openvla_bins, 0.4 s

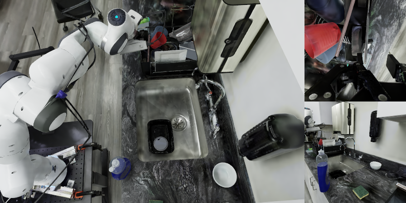R -97 -343 1076, 11 -7 99, -98 17 12, 44. Camera 1085, -1 -45 -89

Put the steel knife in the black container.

128 128 128 128 128 128 126
